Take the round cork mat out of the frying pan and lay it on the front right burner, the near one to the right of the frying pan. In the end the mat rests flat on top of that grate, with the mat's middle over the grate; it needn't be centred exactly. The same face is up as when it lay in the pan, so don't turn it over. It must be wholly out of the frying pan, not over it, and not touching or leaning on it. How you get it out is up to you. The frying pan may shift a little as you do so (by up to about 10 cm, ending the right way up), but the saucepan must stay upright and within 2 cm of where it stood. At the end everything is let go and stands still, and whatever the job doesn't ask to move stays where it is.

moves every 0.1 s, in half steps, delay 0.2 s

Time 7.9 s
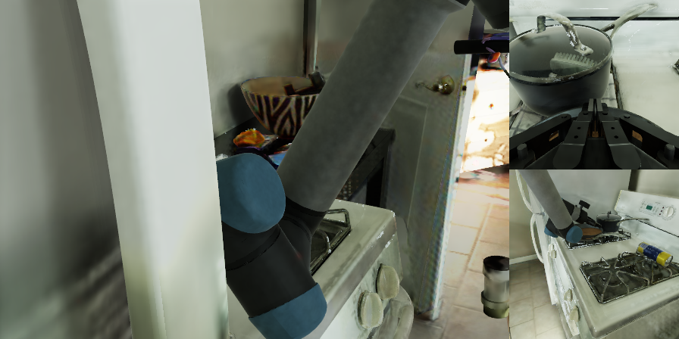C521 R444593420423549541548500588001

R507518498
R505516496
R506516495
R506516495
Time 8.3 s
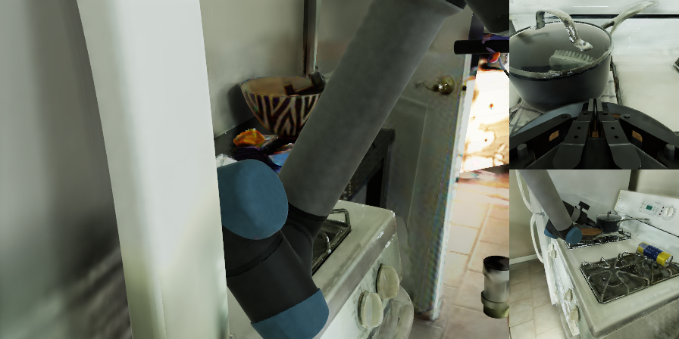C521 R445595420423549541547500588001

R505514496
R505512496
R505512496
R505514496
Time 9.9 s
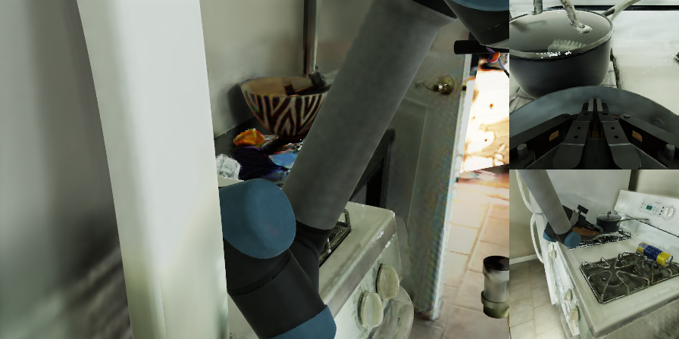C521 R447599419423549541547500588001

R502508497
R502506497
R502506497
R502506497
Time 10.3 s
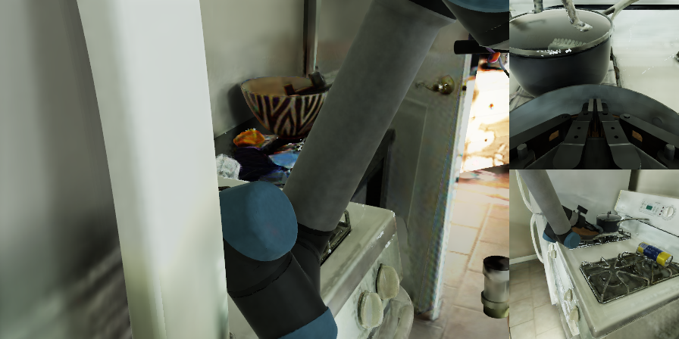C521 R447599419423549541548500588001

R502506497
R501506498
R501506498
R503506500494500491499
R504508498490500483499
R505508496488500476499
R505504496488500476499
R507504498488500476499
R507500498485500476499
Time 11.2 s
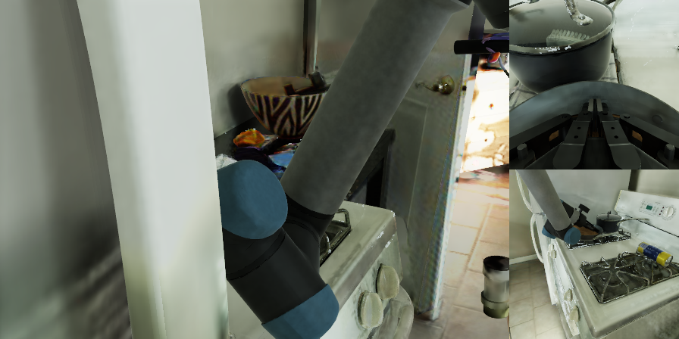C521 R448600418430560538548500588001

R507500498485500476499
R505500496487500475499
R505500496488500476499
R505500496489500479499
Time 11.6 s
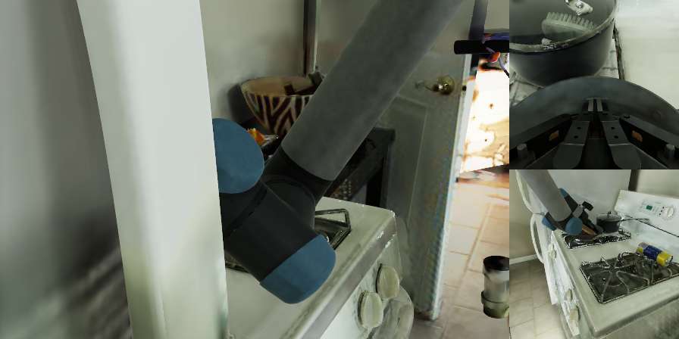C521 R449601418440573532548500588001

R506498499491500486499
R504498498489500484499
R504498498489500482499
R502496497489500482499
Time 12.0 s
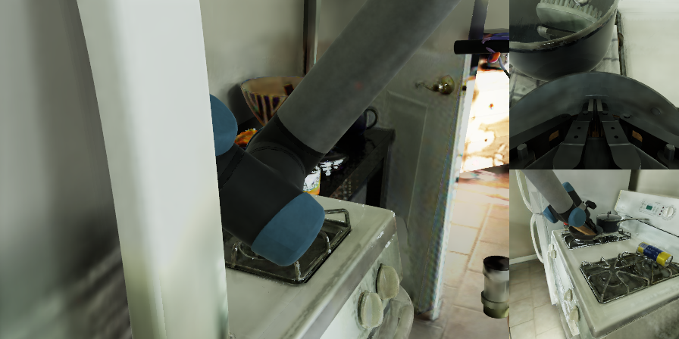C521 R450601417449582527547500588001

R504494498492500484499
R504494498492500487499
R504494498491500486499
R501494498491500488499
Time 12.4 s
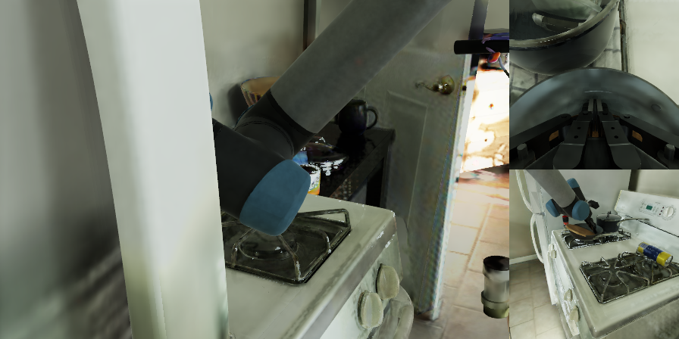C521 R451602417460589522547499588001

R501492498493500490499
R503492500494500491499
R503494500494500491499
R503494500494500491499
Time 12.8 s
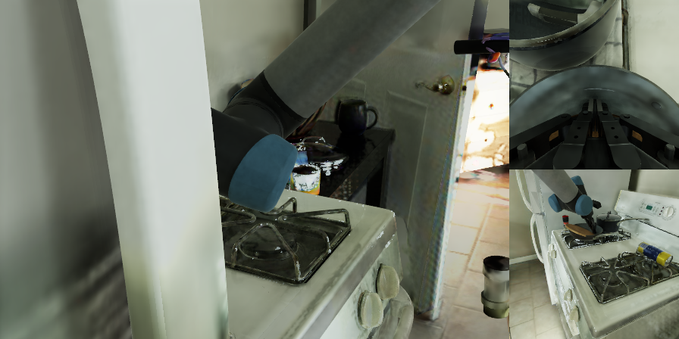C521 R452602416467593518547500588001

R501494498494500491499
R501492498496500492499
R501492498495500494499
R503494500495500494499
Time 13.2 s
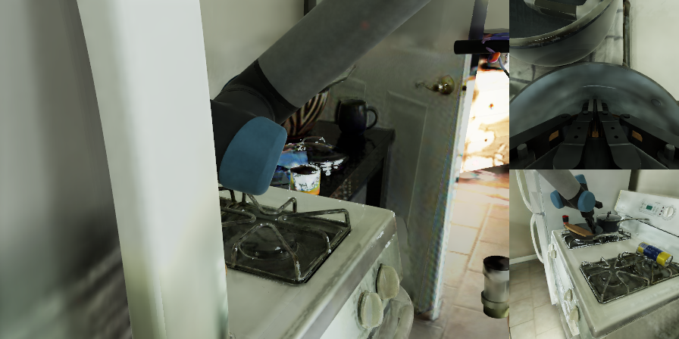C521 R453602416473595515547500588001

R503494500495500494499
R503494500496500492499
R501494498496500492499
R502494497494500491499
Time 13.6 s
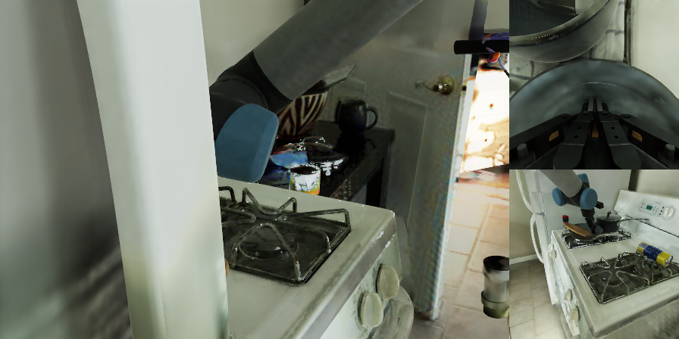C521 R454602415478597512547500588001

R501494498496500495499
R503496500496500495499
R502496501498500496499
R503496500496500495499
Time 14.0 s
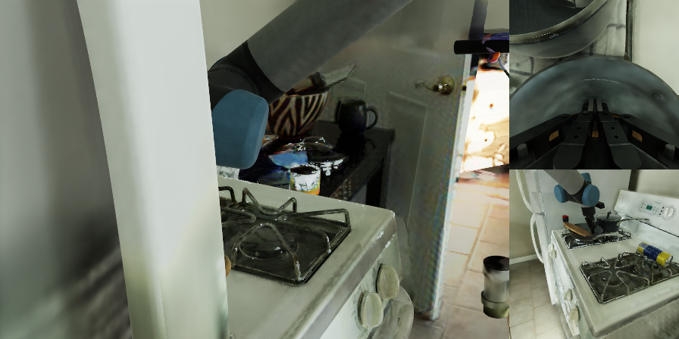C521 R455602415482598510547500588001

R501496498495500494499
R501498498495500494499
R503498500496500492499
R503498500498500493499
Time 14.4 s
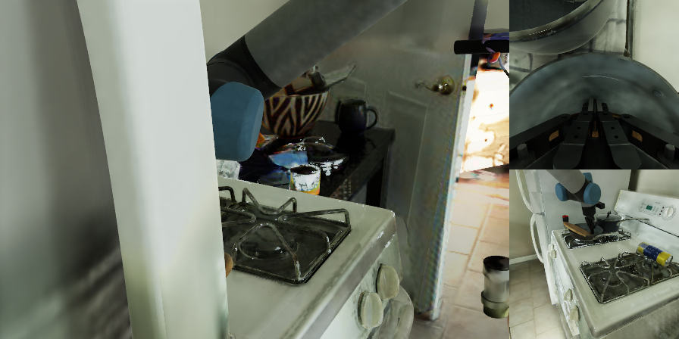C521 R456602414487599507547500588001

R503498500496500495499
R501498498498500496499
R503500500498500496499
R503498500496500495499
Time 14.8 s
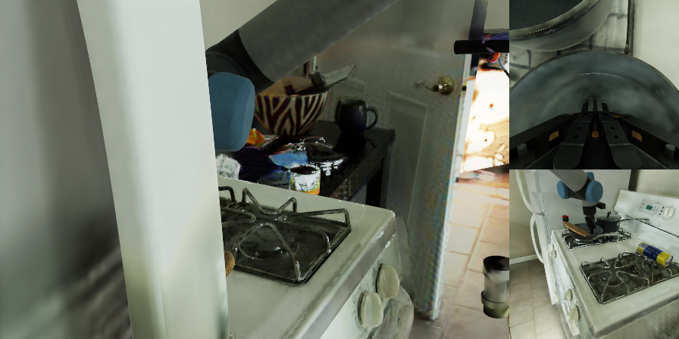C521 R457602414491599505547500588001

R504500498496500495499
R502498497496500495499
R502500497498500496499
R501498498498500496499
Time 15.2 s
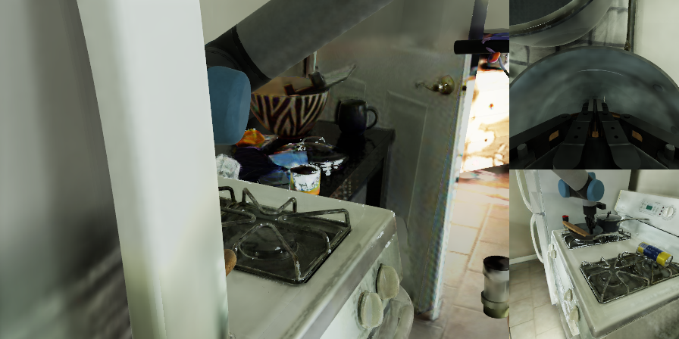C521 R458602413494600503547500588001

R503500500498500496499
R503498500498500496499
R504500498497500498499
R502498497497500498499
